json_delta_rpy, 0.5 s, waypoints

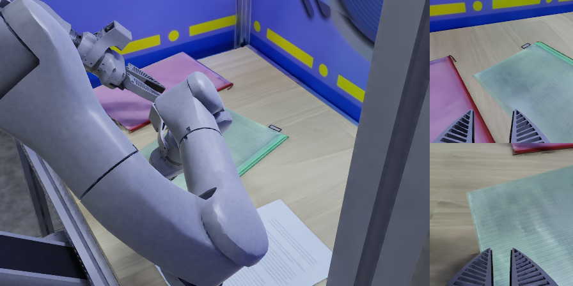R 274 72 24, -6 52 -85, 99 10 0, 23. L 372 313 77, 74 -20 -64, -26 -96 0, 48. Camera -5 -750 788, 35 71 -61, 90 -44 0

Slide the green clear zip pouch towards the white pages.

{"right": {"position": {"x": 1.8, "y": -0.9, "z": 0.0}, "rotation": {"roll": -0.2, "pitch": -0.4, "yaw": -0.1}, "grip": 0.20}, "left": {"position": {"x": 0.7, "y": 0.2, "z": -0.1}, "rotation": {"roll": -0.2, "pitch": 0.1, "yaw": 0.1}}}
